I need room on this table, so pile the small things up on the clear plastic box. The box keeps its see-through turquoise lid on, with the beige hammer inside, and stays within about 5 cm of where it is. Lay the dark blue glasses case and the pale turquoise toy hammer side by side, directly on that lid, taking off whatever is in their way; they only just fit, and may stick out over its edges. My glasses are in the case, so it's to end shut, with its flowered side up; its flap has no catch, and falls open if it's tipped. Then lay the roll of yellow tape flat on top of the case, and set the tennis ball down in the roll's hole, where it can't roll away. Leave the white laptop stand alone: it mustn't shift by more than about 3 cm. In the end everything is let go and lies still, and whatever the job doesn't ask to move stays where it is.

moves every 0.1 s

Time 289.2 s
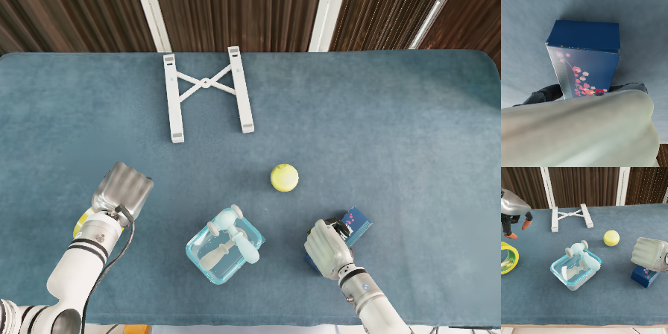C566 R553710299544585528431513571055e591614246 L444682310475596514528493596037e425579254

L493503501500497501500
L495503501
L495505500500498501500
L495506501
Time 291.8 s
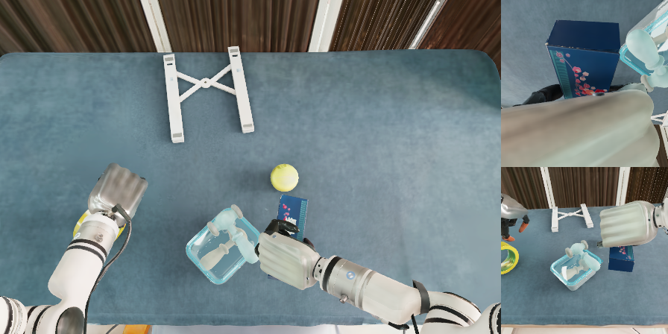C566 R521681293518586548402512515055e587583252 L441685311474595513525493597037e425582255

R481491499502487499490
R474491497501484499490
R467488496502480499490
R468490496501479499490
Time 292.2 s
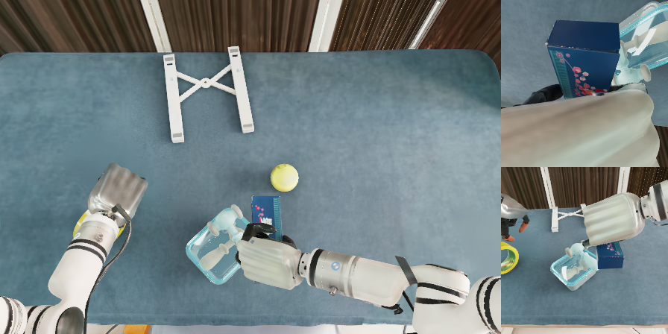C566 R510677291507586550401512493055e581579255 L441685311474595513525493597037e425582255

R467493496502479499490
R466495494502479500490
R466499493501479500490
R467501494501479500490
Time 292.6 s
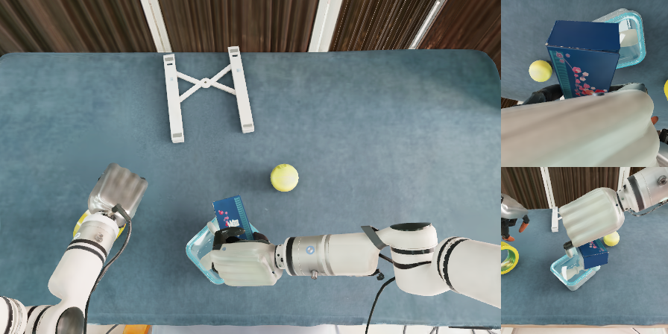C566 R497675290492586551407512466055e569579259 L441685311474595513525493597037e425582255

R466507493501479500490
R466512492501479500490
R472522492501482500490
R479526494500487500490
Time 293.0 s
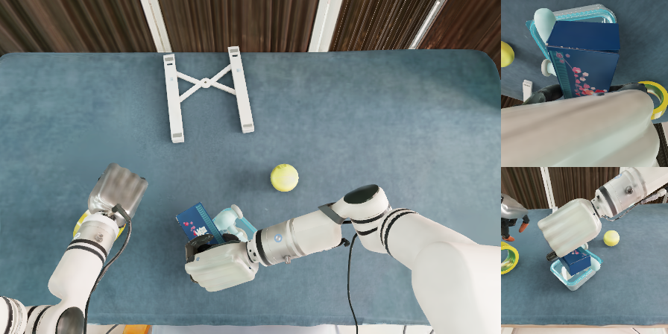C566 R485681288479585549418512444055e557589262 L441685311474595513525493597037e425582255

R487523494499491499490
R491519495500494500490
R495518497500497500490
R499517497
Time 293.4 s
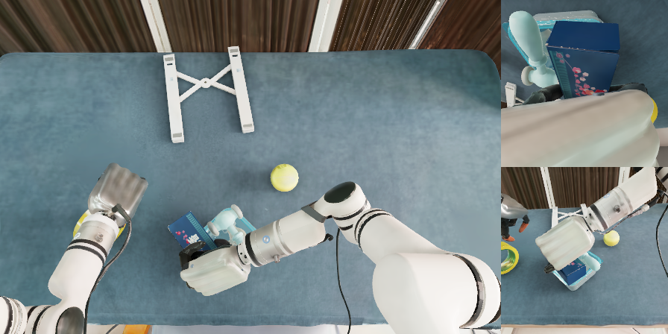C566 R481688287476585547423513438055e552599262 L441685311474595513525493597037e425582255

R499513498
R500511499
R501509499
R501509499
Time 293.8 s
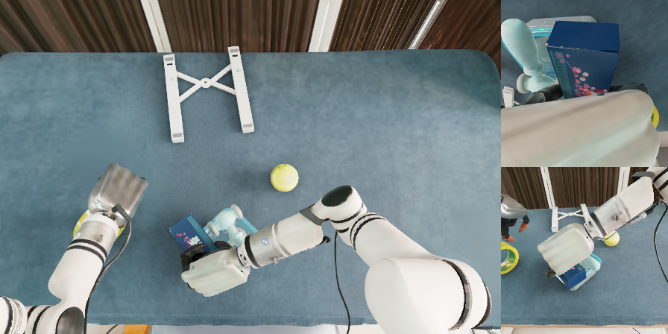C566 R481692287476585547423513438055e551603262 L441685311474595513525493597037e425582255

R500508499
R500508498
R501507498
R501505499
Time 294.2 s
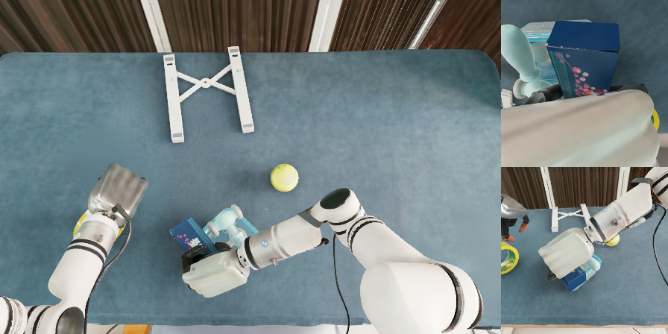C566 R481694287476585547423513438055e550606261 L441685311474595513525493597038e425582255

R501503499
hold
hold
R500499499
R500497499
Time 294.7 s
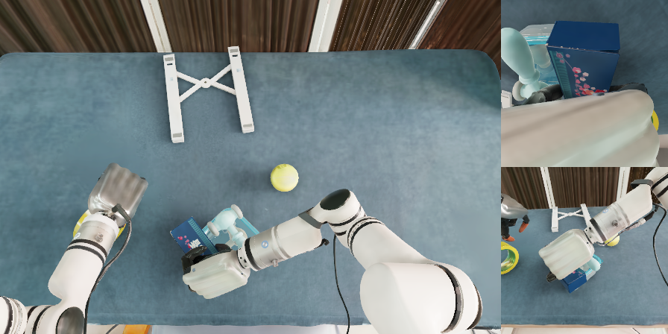C566 R481695286476585546423512438055e551606261 L441685311474595513525493597038e425582255

R501495501
R501494501
R502496500
R502498500
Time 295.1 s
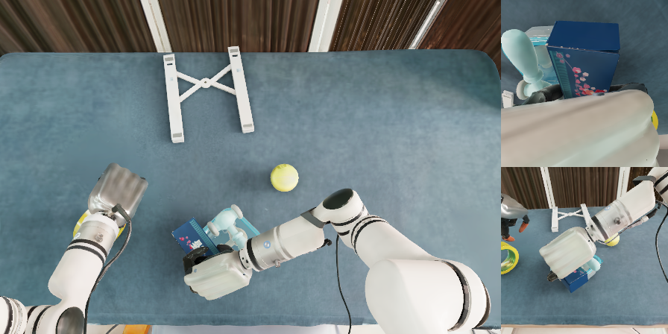C566 R482693285477586546423512438055e551604262 L441685311474595513525493597038e425582255

R502500500501501501490
R502502500
R501503501
R499504502
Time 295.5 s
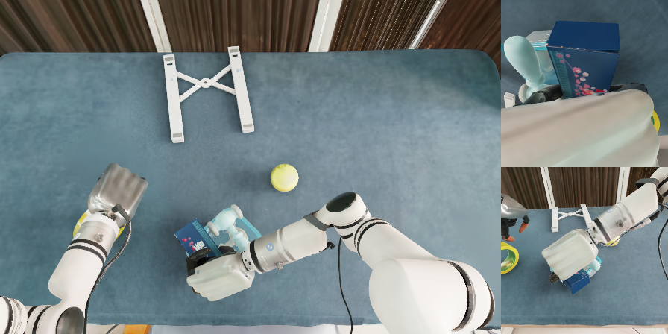C566 R483695285477586546422512439055e552604262 L441685311474595513525493597038e425582255

R498503501
hold
hold
hold
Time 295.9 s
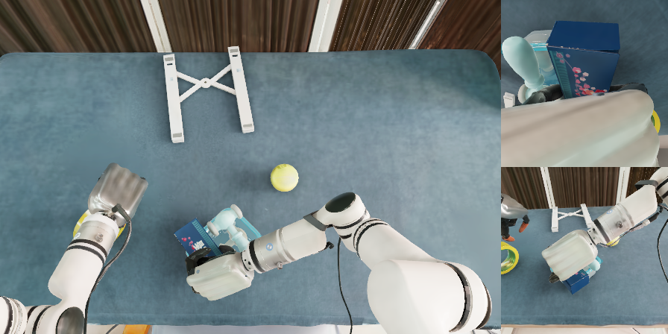C566 R483695285477586546422512439055e552605261 L441685311474595513525493597038e425582255

R499500500501500500526
R500500500501500500526
R500500500501500500516
R500499501501500500506
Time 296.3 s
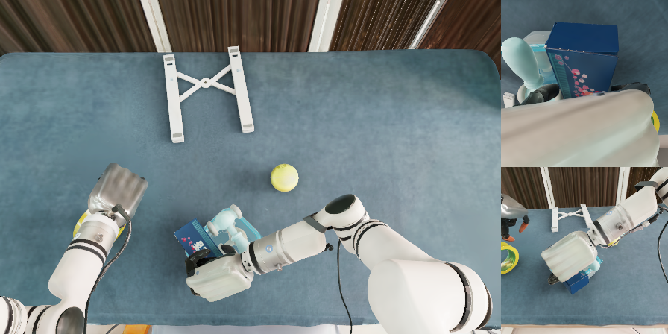C566 R483695285477585547422512439068e552605262 L441685311474595513525493597038e425582255

hold
hold
hold
R500495500 L499503499502499502500
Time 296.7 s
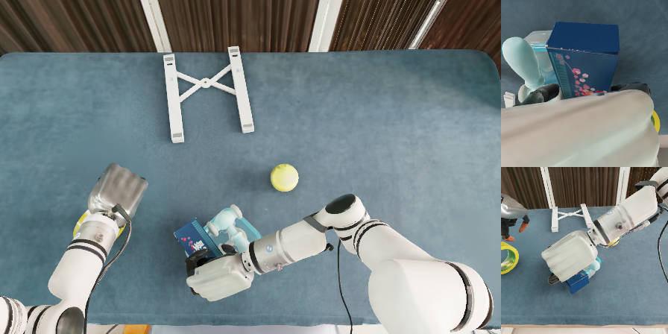C566 R483695285477585547422513439068e552605262 L441685311474595513525493597038e425582255

R500491500 L498507498503499504500
R499483501 L498512496504499507500
R500477501 L496514496505499510500
R504476508499505500500 L496517495507499512500
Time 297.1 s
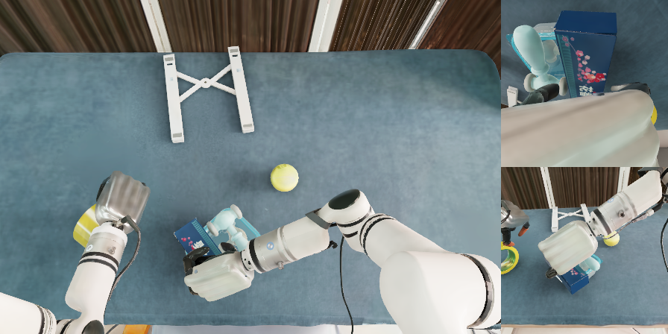C566 R483688285477585547421512440068e554597262 L439689309462590520524489596038e431592257

R509478513497510499500 L495519495508498513500
R514485517495515498520 L494519496509498515500
R516490519494517498520 L493519497509497516500
R518495520493518498511 L493517498509497515500
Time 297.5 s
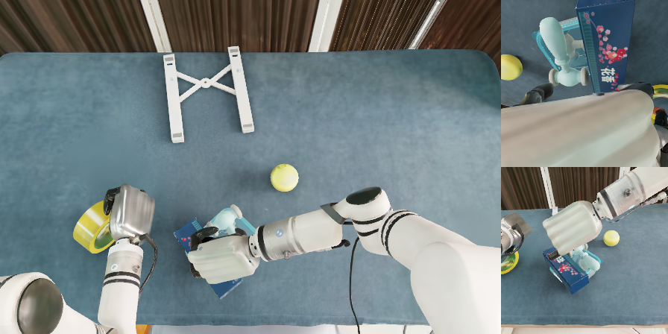C566 R488682292489589545411511456085e558589262 L436696309442576529524482595038e441609256

R518497520493519499500 L494514498508497513500
R518499520493519500500 L494510500507497511500
R518501520493519500500 L495508501506497510500
R518502520493518500500 L495506502505498508500
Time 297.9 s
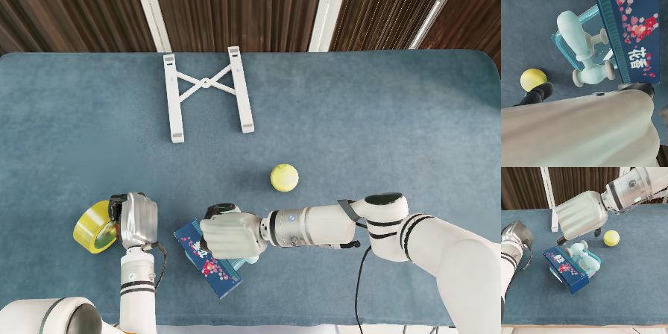C566 R495681301500592538403509479085e563586262 L434699309429563533524477594038e447622252

R518502519493518500500 L496505501504498506500
R518503519493518501500 L494504503502499503500
R518503519493519502500 L492505505
R519504519493519502500 L492503505
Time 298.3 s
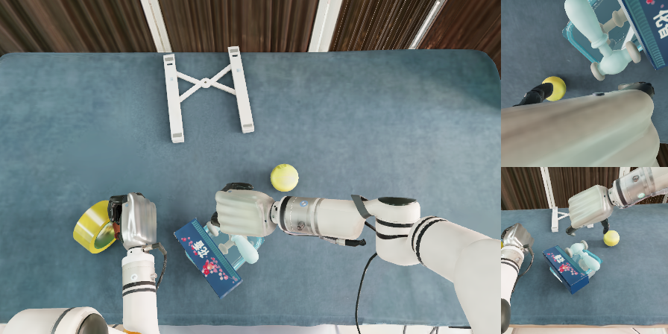C566 R502682309507595529400507504085e566586261 L432701310427559533524476594038e448626250

R518505519493519502500 L494501505
R518506519494518502500 L497500503e491503499
R518506518493518503500 L498499502e491503499
R518507519493519504500 L499499502501499500460
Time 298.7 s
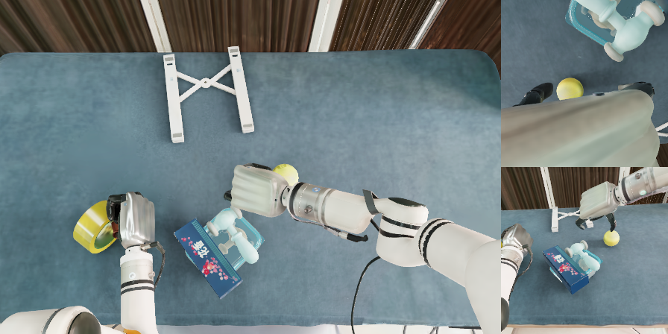C566 R509684317510598519404505528085e569587261 L431702311427559533524476594027e445627250

R518508519494519504500 L499498502501499501460
R518510518494518504500 L499500500500500500489
R518510518494518505500 L499500500500500500490
R517512517494518506500 L499500501500500500490
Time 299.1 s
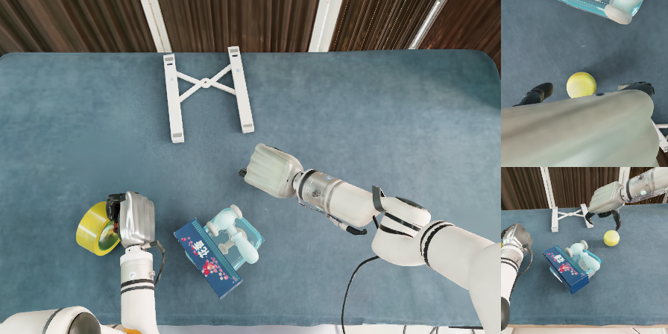C566 R516687326508599509414502551085e571592260 L431701311426559534524476594015e445627250

R517513517495518505500
R515514515495517505500
R512513513496514504500 Le493502499
R509511508498509503500 Le492502499
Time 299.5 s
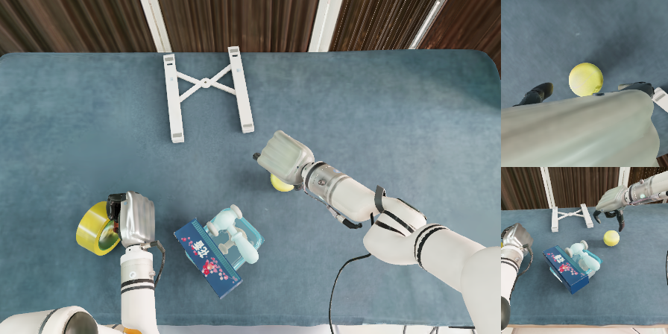C566 R521691332503600503427501568085e571597260 L431702311426559534524476594015e444628249

R506510505498506502500
R506510504498505502500
R504509504498505502500
R504508502499504502500
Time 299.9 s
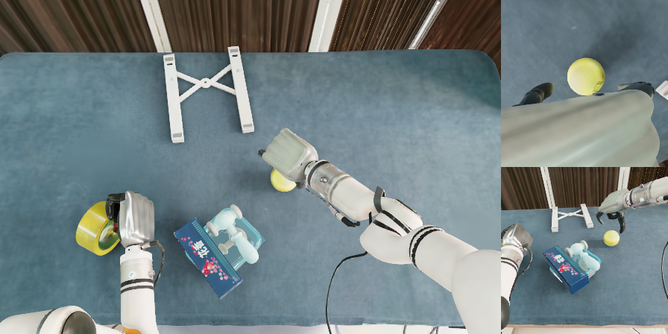C566 R523695335502600501431500573085e571601260 L431702311426559534523476594015e443628249

R502507501499503502500
R502508500
R501509500499502501500
R501509499
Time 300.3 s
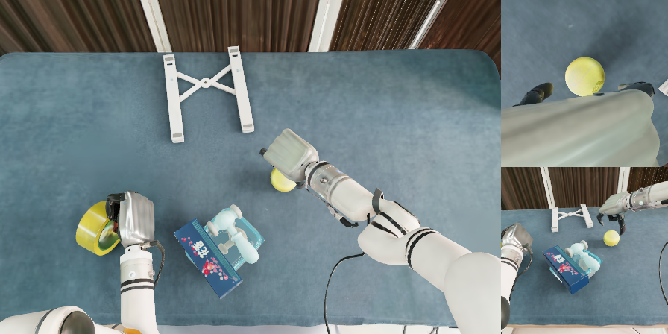C566 R524697336501600501433499574085e570604259 L431702311426559533524476594015e443628249

R501506499
R501503499 Le495502499
R501502498 Le495502499
R501502498
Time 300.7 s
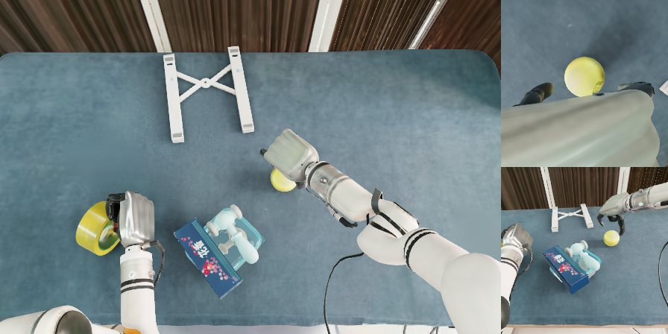C566 R524698336501600501434499575086e570604259 L431702311426559533523476594015e442628249

R501502498
R501502498
R500502498
R500501499
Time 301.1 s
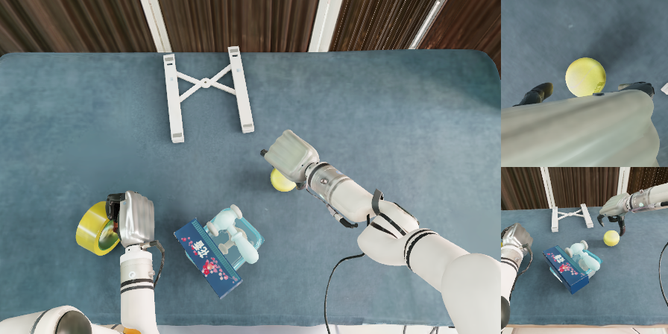C566 R524698336500600501434500575086e570604259 L431702311426559533523476594015e442628249

hold
hold
hold
L500496500
L500492500
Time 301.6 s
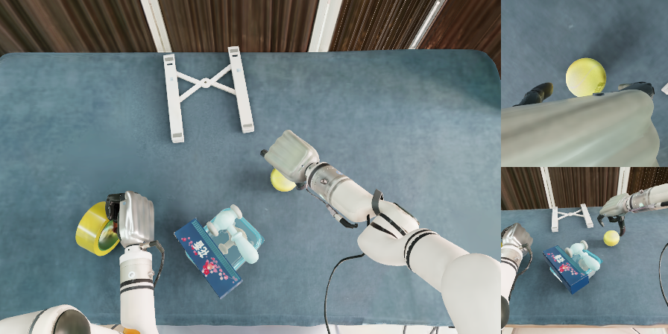C566 R524698336500600501434500575086e570604259 L431701311427559533523476594015e441627250

L501483500
L501476501
L504466501499501498490
L506460500498502495490
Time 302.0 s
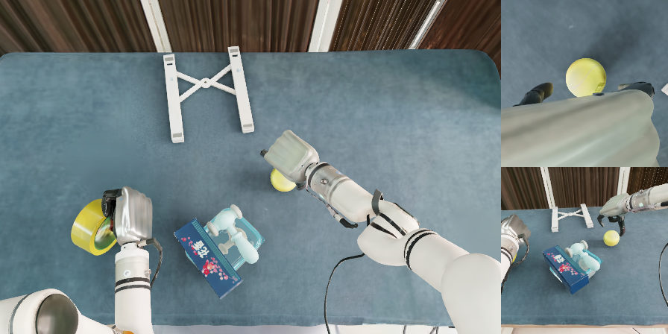C566 R524698336500600501434500575086e570604259 L432692310429562532524478595015e439617254

L513457500496503490490
L518459498493504487490
L522466497492504485490e475446505
L522472497491504484490e473452499
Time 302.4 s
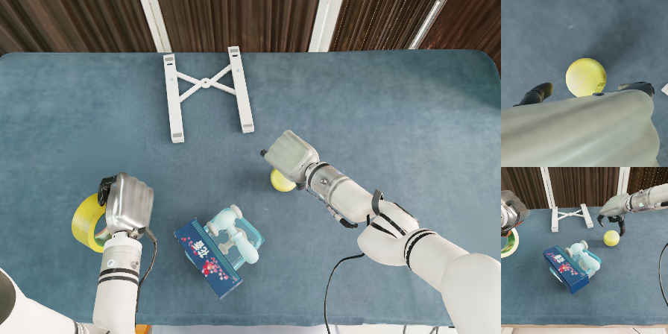C566 R524698336500600501434500575086e570604259 L440678308444578528525484595015e432596257

L523480496490504484490
L522483496491503484490
L523487495491503484490
L522489495490503484490
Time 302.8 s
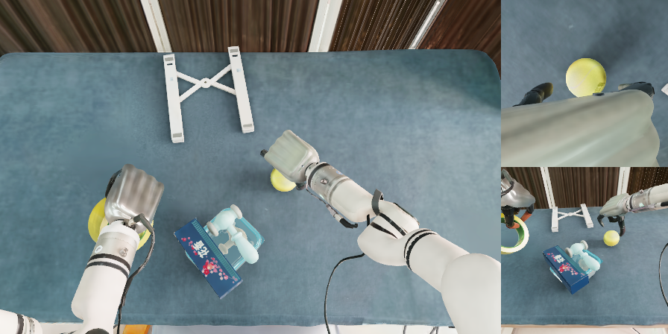C566 R524698336500600501434500575086e570604259 L451673306466592518527491596015e422581254

L522492495490503484490
L522493495490502484490
L523495494489502484490
L523496496490502483490
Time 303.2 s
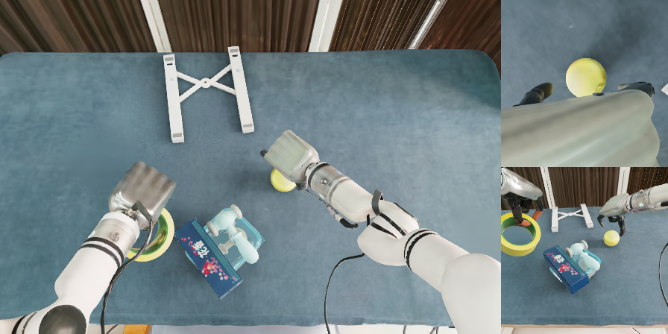C566 R524698336500600501434500575086e570604259 L461671304490599504529499596015e414574248

L523497496490501484490
L522499495489501484490
L524500495489501484490
L522502495489500484490
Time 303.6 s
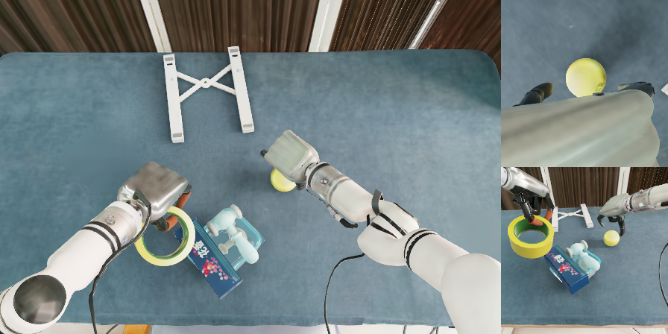C566 R524698336500600501434500575086e570604259 L470671302514598489530506595015e408574245

L524504494489500484490
L524506493489500485490
L516504495493500490490
L513504496495500492490
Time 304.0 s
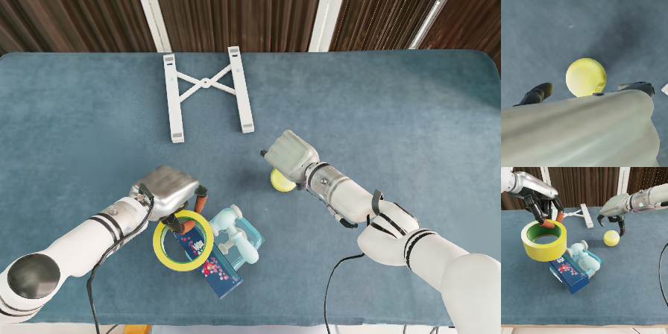C566 R524698336500600501434500575086e570604259 L478672300532592478531512594015e405580245

L514504496494499491490
L514505495494499492490
L511504497495500493490
L509504498496500494490
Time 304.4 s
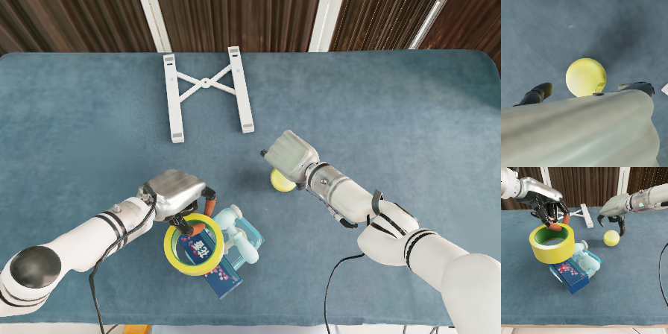C566 R524698336500600501434500575086e570604259 L482674299542587472532515594015e403585245

L508504498496499495490
L507503497497500497490
L506504498498500497490
L506505498498499497490
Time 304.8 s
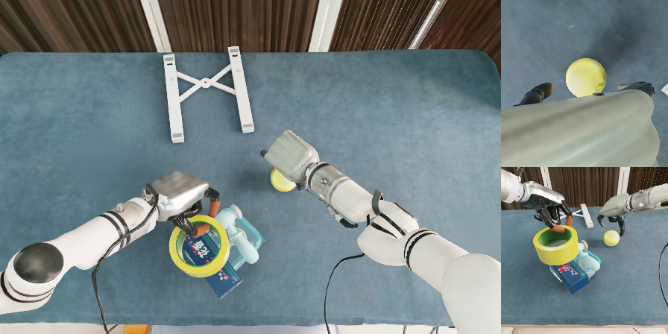C566 R524698336500600501434500575086e570604259 L484675298546584469532517593015e402588245

L506505498498499497490
L504502499
hold
hold
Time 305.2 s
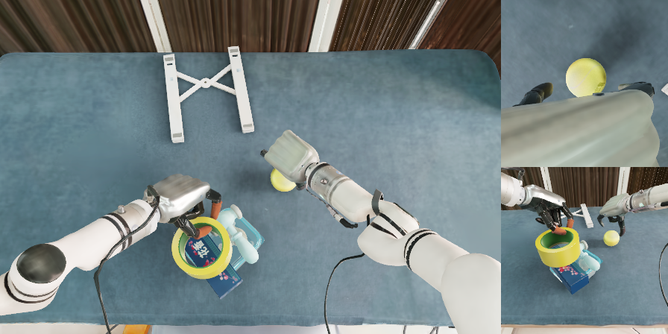C566 R524698336500600501434500575086e570604259 L485676298547582469531517593015e402590245

L502500499
L502500499
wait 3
L501504500
L501508501502500500490
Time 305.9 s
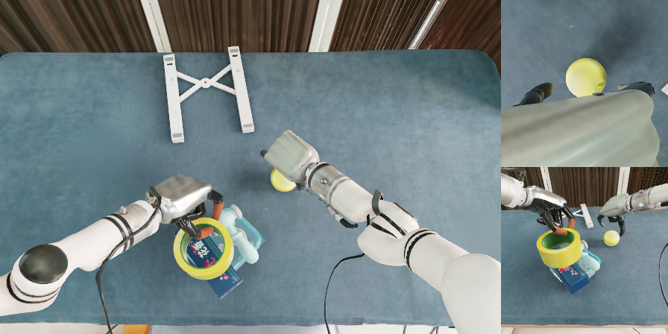C566 R524698336500600501434500575086e570604259 L486677298548582469532517593015e402592245

L500510501503500500490
L499510500503500500490
L500508500
L500508500
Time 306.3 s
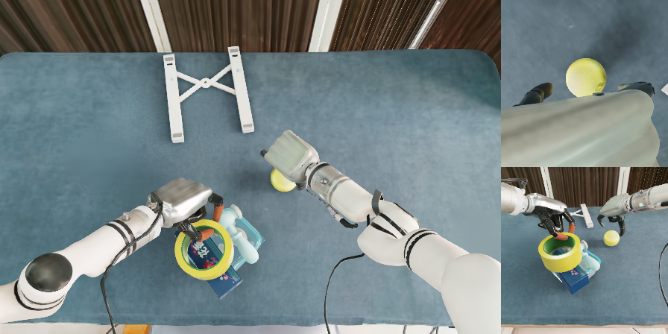C566 R524698336500600501434500575086e570604259 L486681298548583471532514594015e400597244

L500507501501499500490
L499505501
L500504500
L501504500
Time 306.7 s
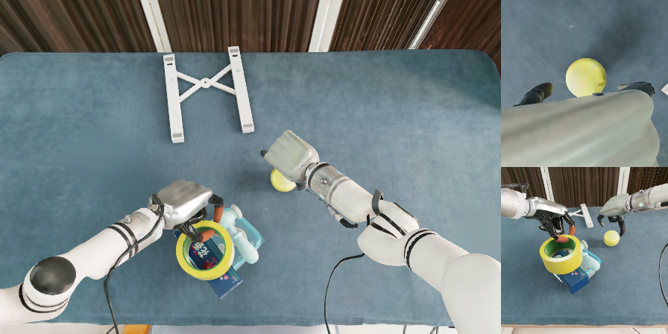C566 R524698336500600501434500575086e570604259 L486683298548583472531513594015e400600244

L500503500
hold
hold
hold
L499500501501500500530
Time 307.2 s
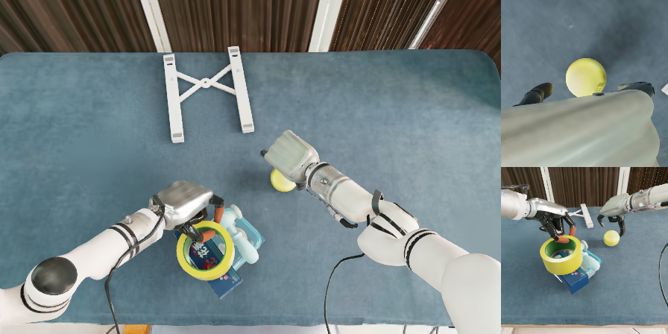C566 R524698336500600501434500575086e570604259 L486683298548583473531513594016e400601244

L499500501501500500530
L499500500500500500519
L500501499500501500506
hold
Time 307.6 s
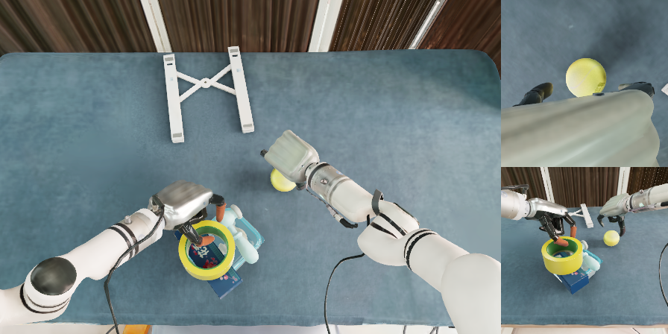C566 R524698336500600501434500575086e570605259 L486683298548583473532513594034e400601244

hold
hold
R501505499 L500496500
R501510499 L500491500
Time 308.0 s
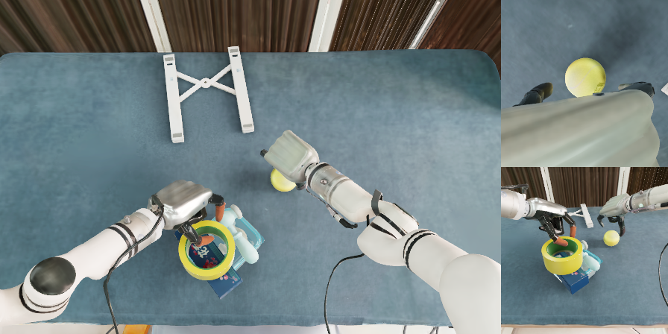C566 R524699336500600501434499575086e569606259 L486682298548583473532512594034e400600244

R501515498 L500484500
R500516499 L500479500
R500514499 L489475497
R500512499 L479474494
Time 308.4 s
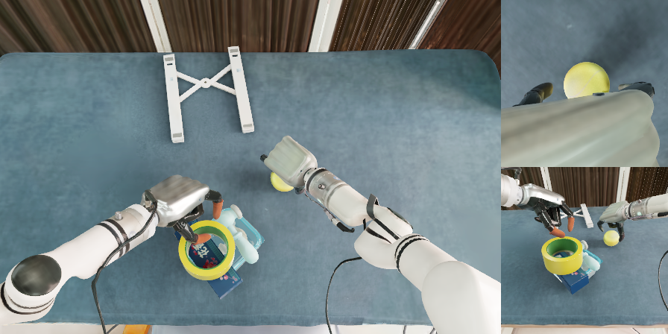C566 R524705336500600501434500575086e567611258 L484674297548583473532512594034e398592242

R501508499 L470482492
R501505498 L467489490
R500503500 L468494490
R500502500499501500460 L468496490
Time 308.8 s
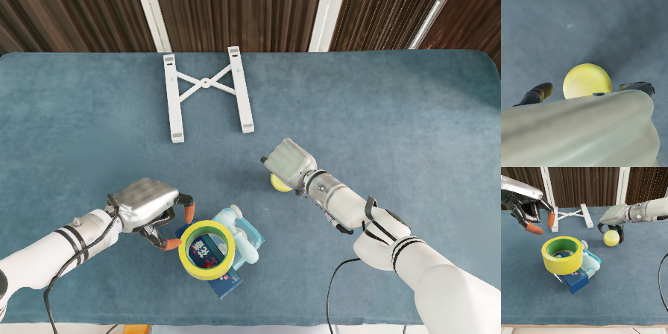C566 R525707335500600500434500575078e567613258 L471669293548583473532512594034e390587233

R500501499499501500460 L467499488
R500499500500500500460 L468500488
R500499501501500500460 L469502488
R500499501501500500460 L467504488
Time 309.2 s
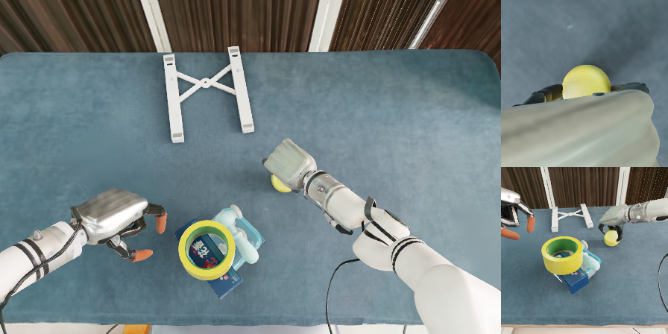C566 R524707335500600500434500575057e567613258 L460670289548583473532512594034e383588223

R500499501500500500460 L468504490
R500499500500500500460 L470505491
L474506491
L478507492
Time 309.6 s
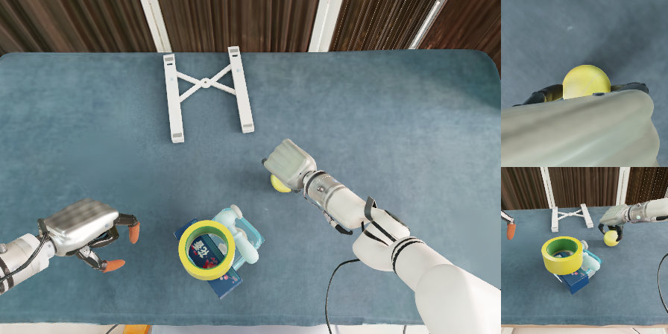C566 R524707335500600500434500575057e567613258 L447672284548584473532512594034e379590212

L487504495
L490504496
L490505496
L490506497
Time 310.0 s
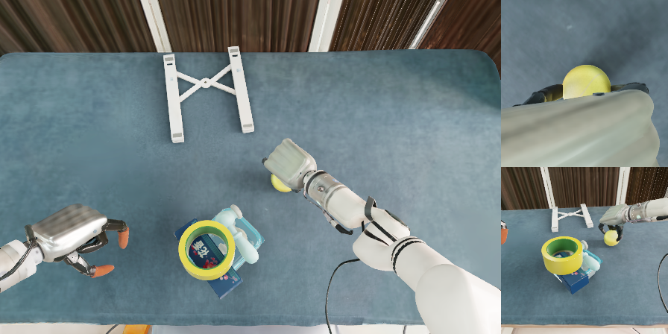C566 R524707335500600500434500575057e567613258 L442674282548584473532512594034e378592209

L493504497
L495503498
L495505498
L496506499
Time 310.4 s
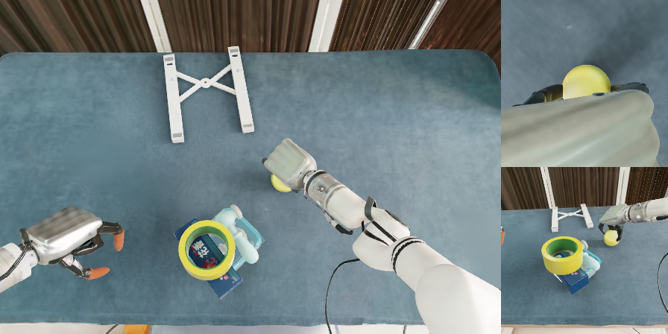C566 R524707335500600500434500575057e567613258 L440676282548584473532512594034e377594207

L497506498
L498505498
L498502499
hold
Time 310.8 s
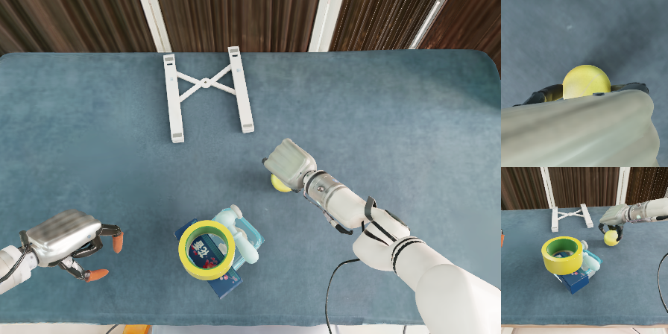C566 R524707335500600500434500575057e567613258 L439677281548583473532512594034e377596206

hold
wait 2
R500497500
R500493500
R500485501
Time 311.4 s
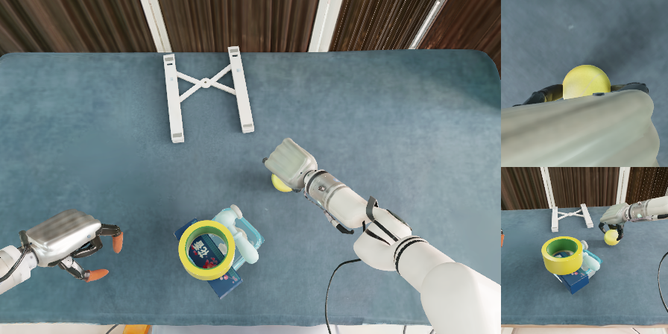C566 R525705335500600500434500575057e568610258 L439677281548583473532512594034e377596206

R499479500
R495469498500499501490
R492463495500498501490
R486458490501496500490
